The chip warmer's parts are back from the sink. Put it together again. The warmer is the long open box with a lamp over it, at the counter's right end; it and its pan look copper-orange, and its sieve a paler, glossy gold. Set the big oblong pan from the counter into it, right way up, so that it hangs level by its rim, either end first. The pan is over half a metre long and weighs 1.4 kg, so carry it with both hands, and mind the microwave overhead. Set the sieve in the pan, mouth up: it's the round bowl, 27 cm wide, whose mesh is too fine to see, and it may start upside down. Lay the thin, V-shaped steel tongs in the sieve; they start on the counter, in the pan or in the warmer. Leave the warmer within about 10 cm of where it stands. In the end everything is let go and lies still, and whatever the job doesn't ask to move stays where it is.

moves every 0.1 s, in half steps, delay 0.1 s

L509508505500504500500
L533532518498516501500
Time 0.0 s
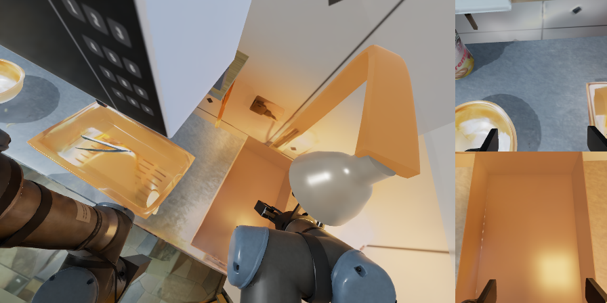C556 R569622273518587545591503458087 L332589379520586547590502457087

L575570533498536501500
L629614542496558502500
L686662537495578503500
L663640526496566502500
L704672500495578503500
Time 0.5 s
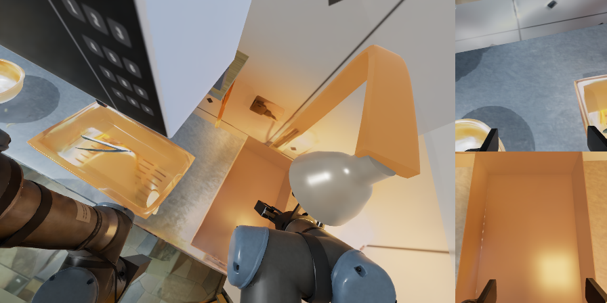C556 R569622273518587545591503458087 L346601383529587540580502439087

L657630489496558502500
L698664456496572502500
L652626456498556501500
L691664417496570502500
L645626428498554501500
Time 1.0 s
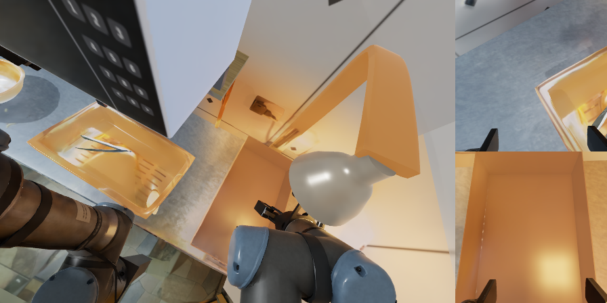C556 R569622273518587545591503458087 L372624381540588527554501416087

L674658386496568502500
L631620404496552502500
L648644365496562502500
L645652340496566502500
L613622366498552501500
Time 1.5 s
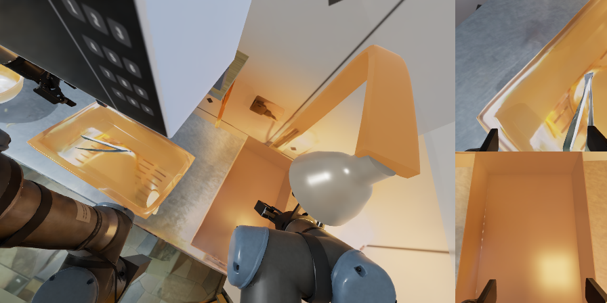C556 R569622273518587545591503458087 L396645367545589512525500403087

L600614361498550501500
L573586388498538501500
L548560419498526501500
L529538449500516500500
L515520471500510500500
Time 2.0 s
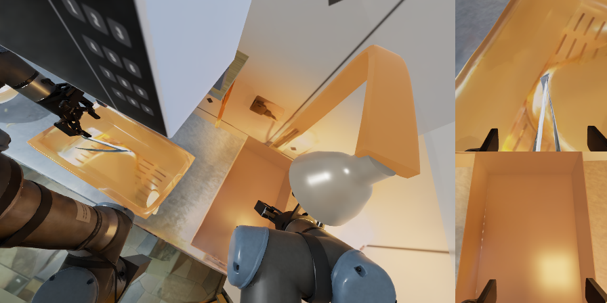C556 R569622273518587545591503458087 L410660348546589500502499400087

L507510486
L504504494
L503502496
hold
hold
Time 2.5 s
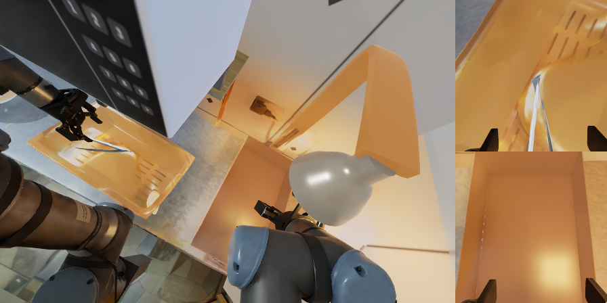C556 R569622273518587545591503458087 L411662346546589498498499400087

hold
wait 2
L500512500500498500481
L500524500500498500481
L500534500500498500481
L499542498
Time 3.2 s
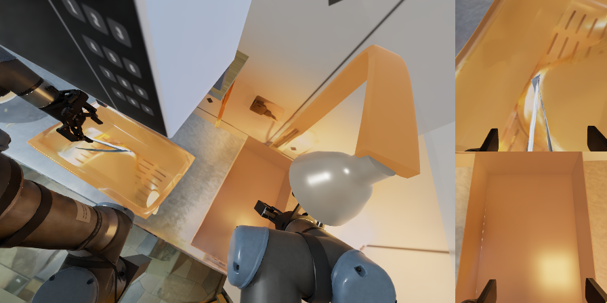C556 R569622273518587545591503458087 L411664345546589498498499400083

L499546498500500500490
L499548498
L499538498
L500538500
L500540500
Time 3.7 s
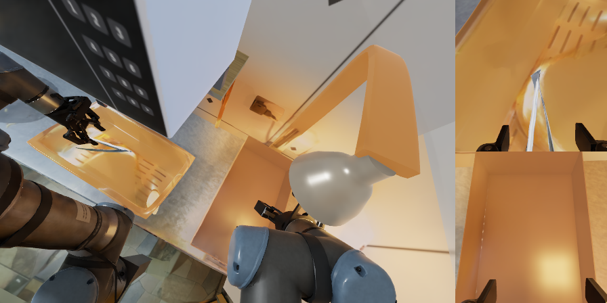C556 R569622273518587545591503458087 L411670345546589498499499400068

L499544498
L499546498
L501548497
L501550497
L501538497
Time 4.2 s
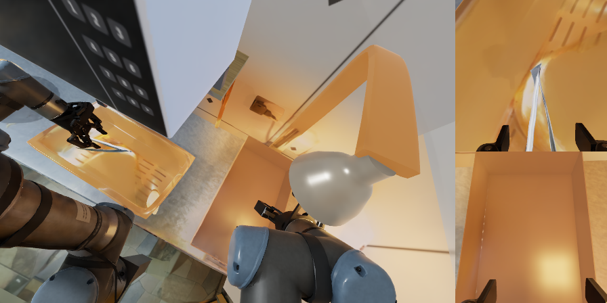C556 R569622273518587545591503458087 L411677345546589498498499400068

L499538498
L499538498
L499542498
L499546498
L501548497
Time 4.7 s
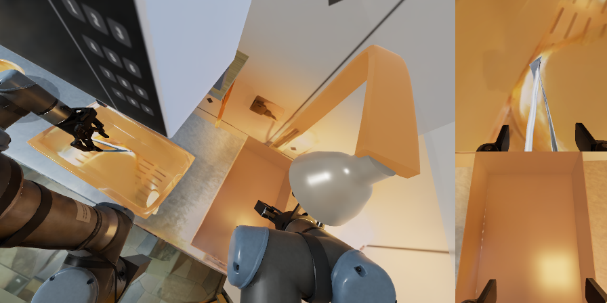C556 R569622273518587545591503458087 L411683345546589498498499400068

L499542498
L500534500
L500526500
L500518500
L500512500
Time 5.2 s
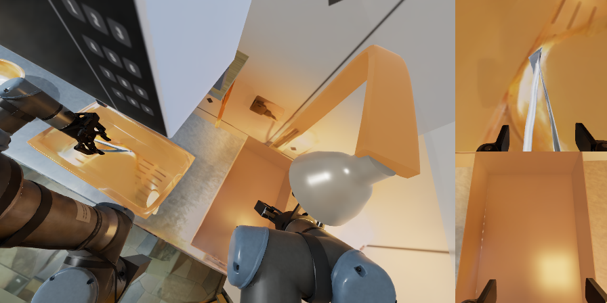C556 R569622273518587545591503458087 L412689345546589498498499400068

L500506500500500500460
L500504500500500500460
L500502500500500500460
hold
L500500500500500500460
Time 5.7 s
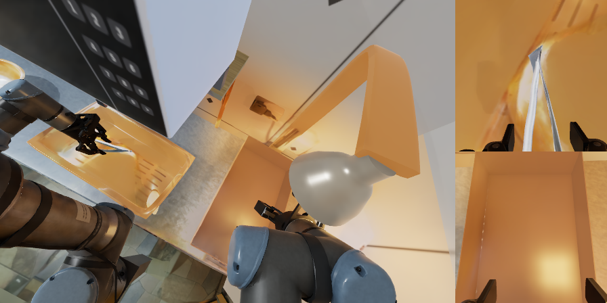C556 R569622273518587545591503458087 L412689345546589498498499400043

L500500500500500500460
L499500498500500500460
L499500498500500500460
L500500500500500500460
hold
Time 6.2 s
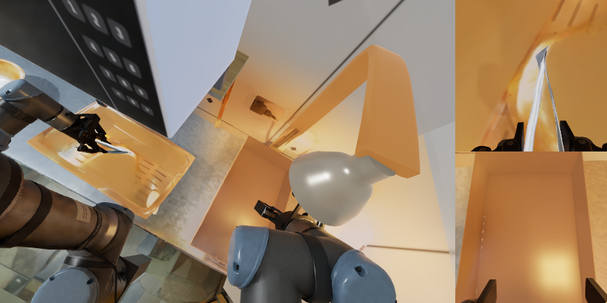C556 R569622273518587545591503458087 L412689345546589498498499400039

hold
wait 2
L500472500
L500444500
L501416502
L502396504
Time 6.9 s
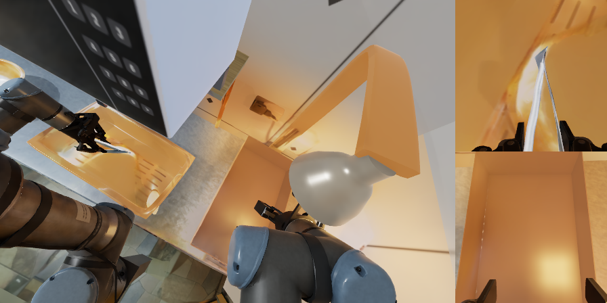C556 R569622273518587545591503458087 L412686344546589498498499400039

L502388504
L502384504
L500380504499496498490
L497376508498494496490
L496404506498494496490
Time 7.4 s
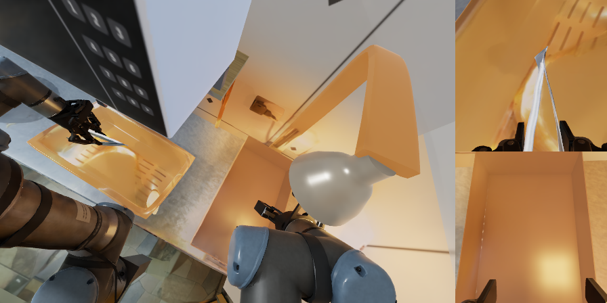C556 R569622273518587545591503458087 L412669345546589498499499400039

L498432505498496496490
L497460504
L499478503
L499488503
L502492504
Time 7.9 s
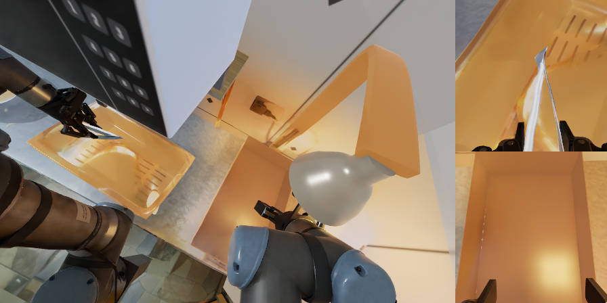C556 R569622273518587545591503458087 L411661345547588498501498400039

L502496504
hold
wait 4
L495502507500498500490
L479502530500492500490
L453502565501482502490
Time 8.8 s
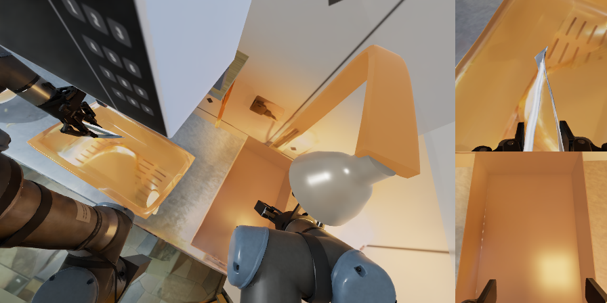C556 R569622273518587545591503458087 L411660346548588499501498400039

L421502604501470502490
L383504640499458503490
L342504671500448504490
L301506691498438505490
L334504648499450503490
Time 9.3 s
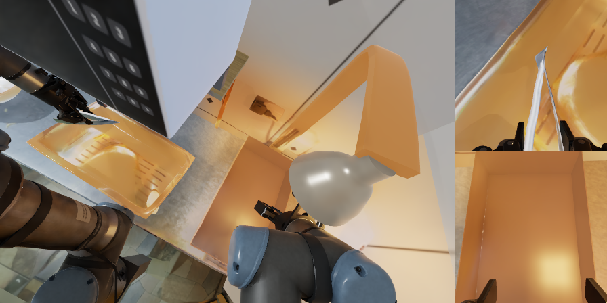C556 R569622273518587545591503458087 L396661366546588508521498402039

L303504650497446504490
L273504646497440504490
L314504611497452504490
L276504612497444504490
L248504603498438505490
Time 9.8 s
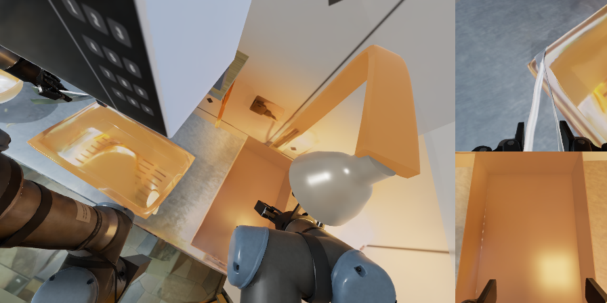C556 R569622273518587545591503458087 L366662388540589519547498412039

L293502577499450503490
L262504568497444504490
L243504552497440504490
L295504534497452504490
L277504520497448504490
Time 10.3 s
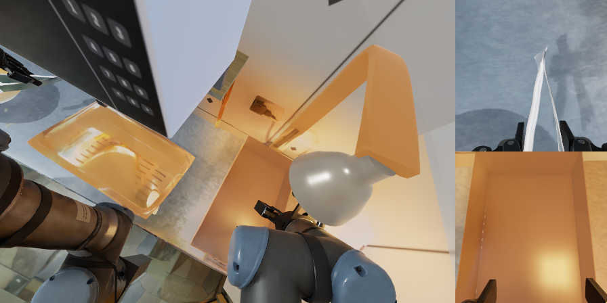C556 R569622273518587545591503458087 L330662400531590530571498430039

L276504505496448502490
L270504493496446502490
L283504482496450502490
L313504476498456501490
L360502476498468501490
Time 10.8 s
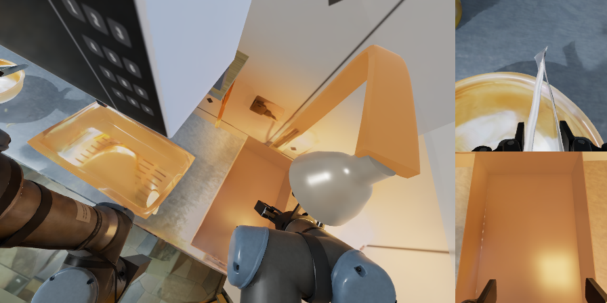C556 R569622273518587545591503458087 L301662401523591535586498449039

L411502481498478501490
L449502487498488501490
L476502492498494501490
L488502494
L496500495
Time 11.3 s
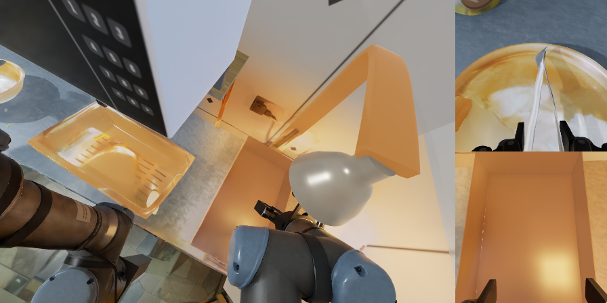C556 R569622273518587545591503458087 L287663398518591537591498459039

hold
hold
hold
hold
hold
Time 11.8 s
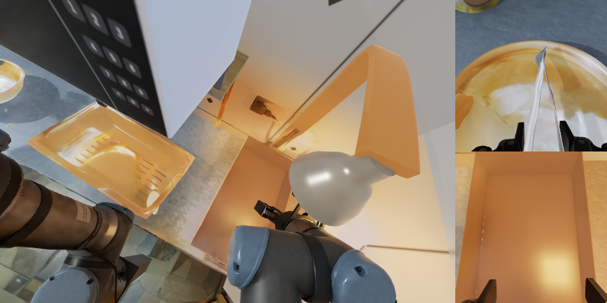C556 R569622273518587545591503458087 L286663398518591536591498459039

hold
L500512500
L500524500
L497536499
L497544499
L497548499
L497546499
L497546499
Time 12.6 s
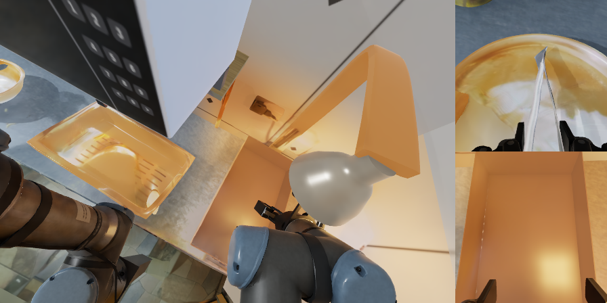C556 R569622273518587545591503458087 L286668398518591536591498459039

L496546497
L498548496
L498548496
L498548496
L499540498
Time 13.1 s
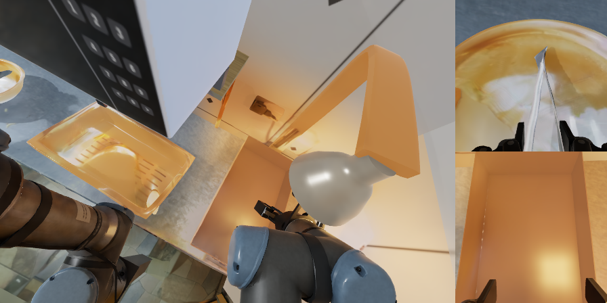C556 R569622273518587545591503458087 L286674397518591536591498459039

L499532498
L500522500
L500514500
L500510500502500499520
L502508499502500499520
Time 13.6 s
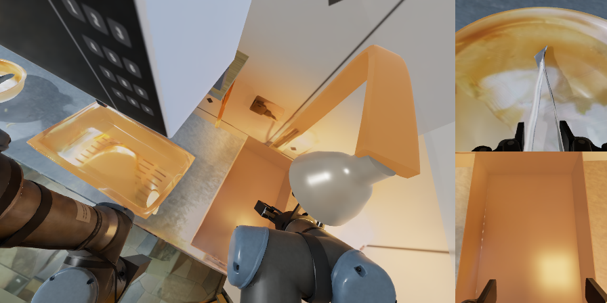C556 R569622273518587545591503458087 L285678397518591537591499459039

L502506499502500499520
L502504499500500500520
L502502499499500498520
hold
hold
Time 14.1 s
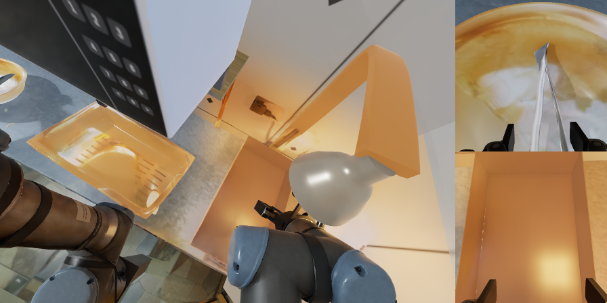C556 R569622273518587545591503458087 L286679397518591537591499459059

hold
hold
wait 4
L500478500
L500456500
L501434502
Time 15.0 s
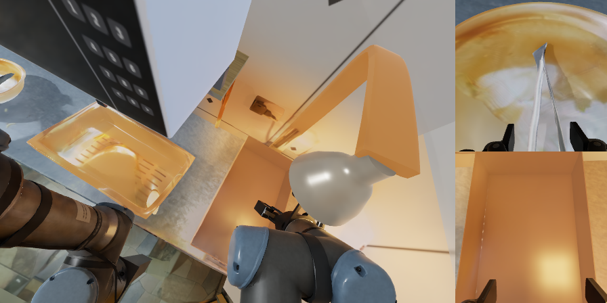C556 R569622273518587545591503458087 L286679397519591536591498459059

L501420502501500502500
L511410504502502513500
L520402508503504521500
L519424507503504521500
L516446506503504516500
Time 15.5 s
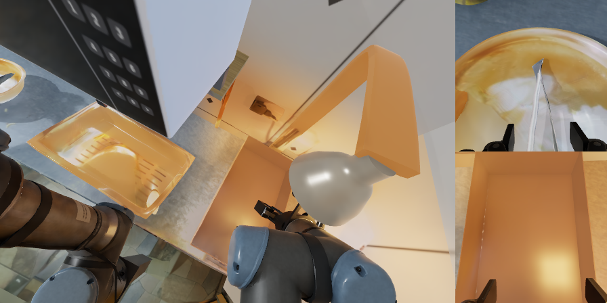C556 R569622273518587545591503458087 L286667397515592537591502458059

L510468502503502510500
L505484502
L503492501
hold
hold
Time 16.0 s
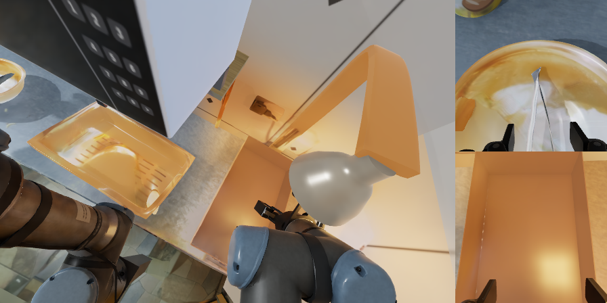C556 R569622273518587545591503458087 L288662398511592538590507457059

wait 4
L504502500
L519502498499504503500
L542502495498510510500
L571504490499518516500
L600504486500524522500
L627502477500530529500
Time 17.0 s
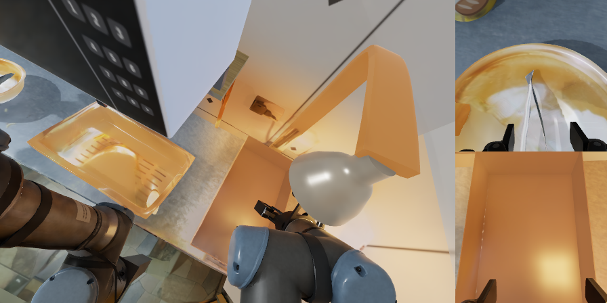C556 R569622273518587545591503458087 L294662398508592537588511453059

L647498469503536534500
L665494456507540539500
L677488444513544540500
L685480432518546542500
L687472417525548543500
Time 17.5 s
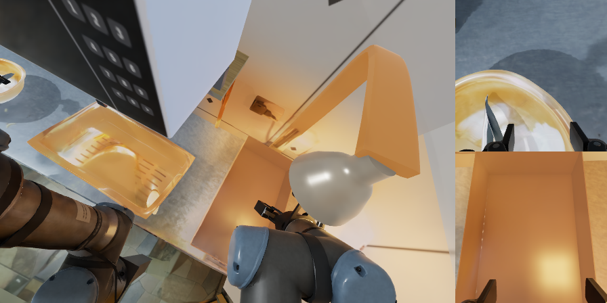C556 R569622273518587545591503458087 L315661393499592539575526439059

L684464403531548541500
L678458390536548538500
L668450378540548532500
L654446368544546528500
L640440362545544520500
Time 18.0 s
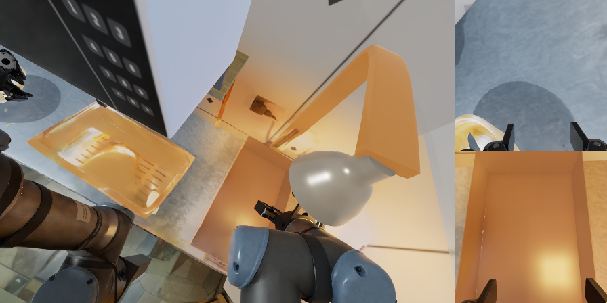C556 R569622273518587545591503458087 L345655377492582556547553429059

L621438360547542515500
L603438360546540509500
L584440365544536503500
L567444371539532499500
L550450383533528495500
